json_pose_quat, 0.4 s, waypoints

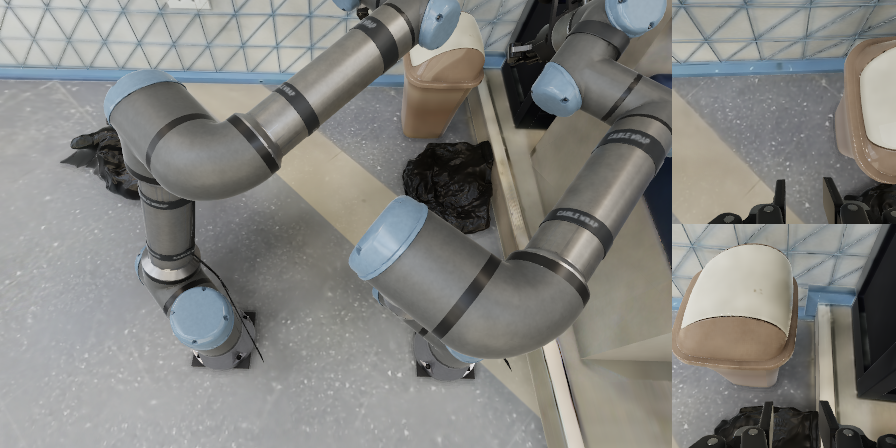R 530 -371 430, 59 7 -80, 12 -99 0, 35. L 619 -80 412, 34 1 -94, 4 -100 0, 29. Camera -194 4 1030, 46 1 -89, 4 -100 2
{"right": {"position": [0.530, -0.371, 0.430], "rotation": [0.019, -0.947, -0.058, -0.315], "gripper": 0.035}, "left": {"position": [0.619, -0.080, 0.412], "rotation": [0.002, -0.985, -0.018, -0.170], "gripper": 0.029}}

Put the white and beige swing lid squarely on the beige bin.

{"done": true}
